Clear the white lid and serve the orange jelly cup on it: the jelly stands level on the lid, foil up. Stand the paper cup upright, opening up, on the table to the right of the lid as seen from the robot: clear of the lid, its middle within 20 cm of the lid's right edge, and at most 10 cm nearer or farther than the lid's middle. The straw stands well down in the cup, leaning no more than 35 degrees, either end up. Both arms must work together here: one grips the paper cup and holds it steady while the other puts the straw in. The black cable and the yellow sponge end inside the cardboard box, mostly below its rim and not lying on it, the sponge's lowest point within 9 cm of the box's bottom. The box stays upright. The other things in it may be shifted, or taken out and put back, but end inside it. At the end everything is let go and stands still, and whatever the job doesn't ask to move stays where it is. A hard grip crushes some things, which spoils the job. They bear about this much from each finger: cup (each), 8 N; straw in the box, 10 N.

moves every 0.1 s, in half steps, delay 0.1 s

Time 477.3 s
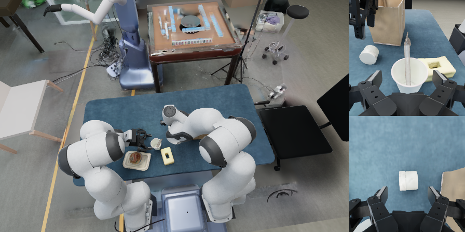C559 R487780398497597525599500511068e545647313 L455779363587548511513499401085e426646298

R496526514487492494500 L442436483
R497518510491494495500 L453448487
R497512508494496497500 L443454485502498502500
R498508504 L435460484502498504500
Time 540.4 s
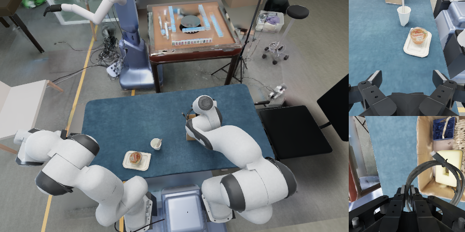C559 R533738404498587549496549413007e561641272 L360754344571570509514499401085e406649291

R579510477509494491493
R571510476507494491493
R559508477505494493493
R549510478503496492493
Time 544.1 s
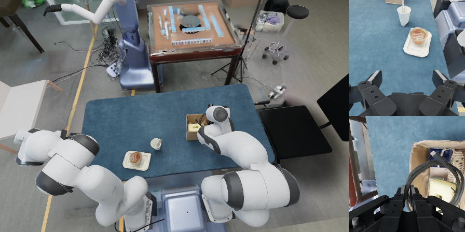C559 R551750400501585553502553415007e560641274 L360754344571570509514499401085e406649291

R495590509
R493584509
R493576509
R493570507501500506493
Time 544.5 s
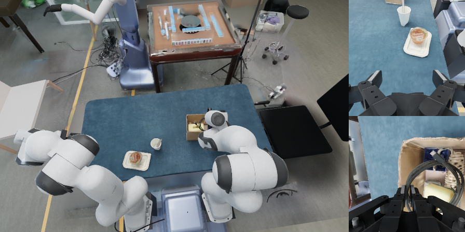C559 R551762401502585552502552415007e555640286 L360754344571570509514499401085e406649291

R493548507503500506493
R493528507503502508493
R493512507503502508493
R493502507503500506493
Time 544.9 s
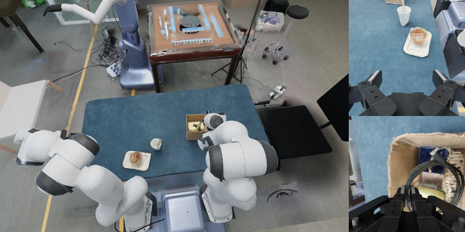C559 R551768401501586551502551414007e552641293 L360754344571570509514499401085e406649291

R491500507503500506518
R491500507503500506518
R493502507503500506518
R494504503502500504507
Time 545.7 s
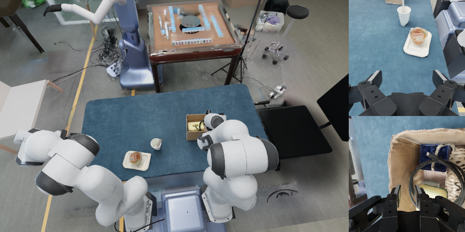C559 R550769402499585553500553415025e553641295 L360754344571570509514499401085e406649291

hold
hold
R502496500
R506496501
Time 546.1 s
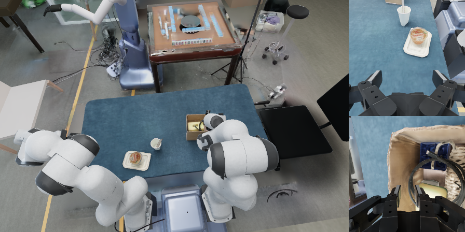C559 R549769401499585553501553415025e553641295 L360754344571570509514499401085e406649291

R506496501
R506484497
R505472493
R502446482
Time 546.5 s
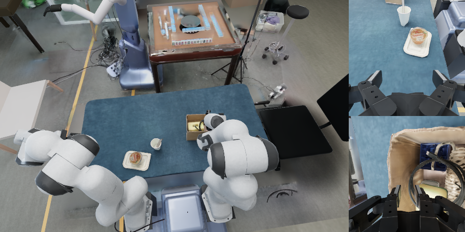C559 R550768402499585553500553415025e555641293 L360754344571570509514499401085e406649291

R497426471
R492398463e556498343
R487374454
R486360450
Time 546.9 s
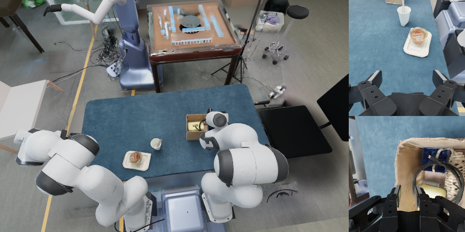C559 R551759400499585552501552415025e560641282 L360754344571570509514499401085e406649291

R488360446
R494382447
R498408451
R496448461
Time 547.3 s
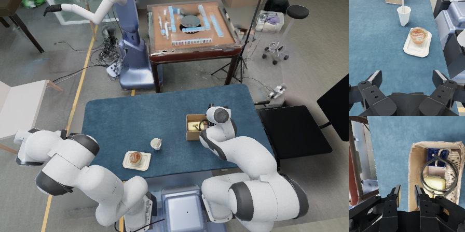C559 R551739396501584554501554416025e567644261 L360754344571570509514499401085e406649291

R495480471
R494502479496498504500
R496510483494498503500
R496510485496500504500
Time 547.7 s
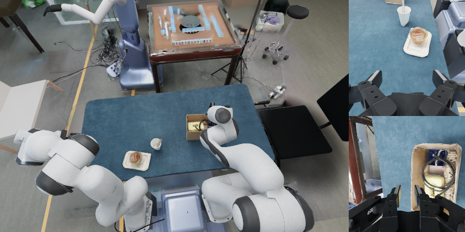C559 R551736394501584554501554416025e569646254 L360754344571570509514499401085e406649291

R495506487
R497500492
R499496494
R500494496
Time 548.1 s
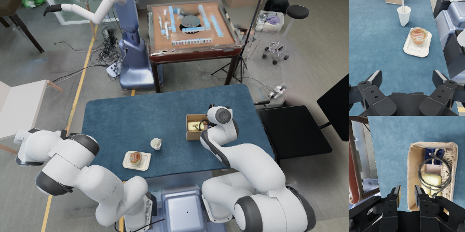C559 R550737393499585553501553415025e571646254 L360754344571570509514499401085e406649291

R500494498
R500496498
hold
hold
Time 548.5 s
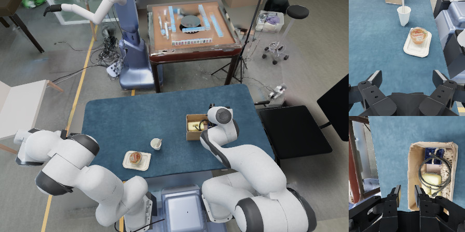C559 R550736392499585553501553415025e571647253 L360754344571570509514499401085e406649291

hold
hold
hold
hold
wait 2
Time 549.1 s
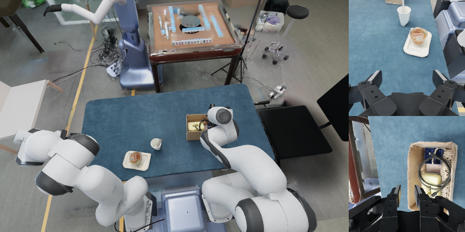C559 R550736392499585553500553415025e571647253 L360754344571570509514499401085e406649291

hold
hold
hold
hold
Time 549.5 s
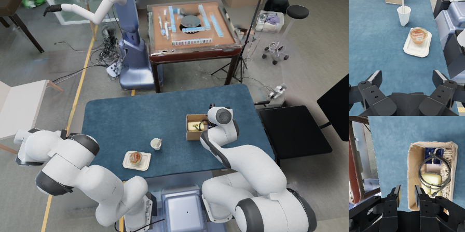C559 R550736392499585553500553415025e571647253 L360754344571570509514499401085e406649291

hold
hold
hold
hold
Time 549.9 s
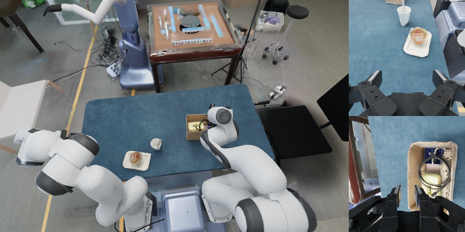C559 R550736392499585553500553415025e571647253 L360754344571570509514499401085e406649291

done
